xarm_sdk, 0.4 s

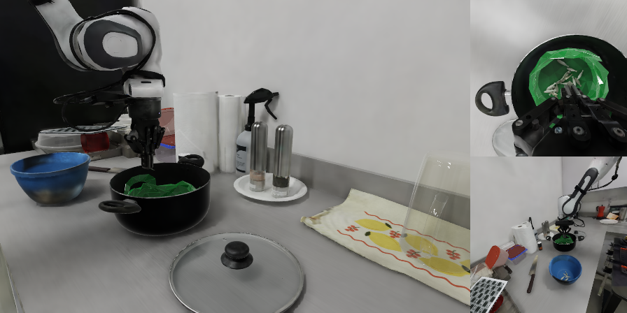R 569 39 141, -2 1 -100, 92 39 -2, 7. Camera 239 -596 368, 68 68 -29, 71 -70 2
arm.set_servo_cartesian([568.6, 39.0, 141.0, -179.0, -1.2, 113.0])
arm.set_gripper_position(64)

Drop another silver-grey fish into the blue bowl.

arm.set_servo_cartesian([528.6, 104.0, 148.3, -180.0, 0.0, 109.0])
arm.set_gripper_position(0)
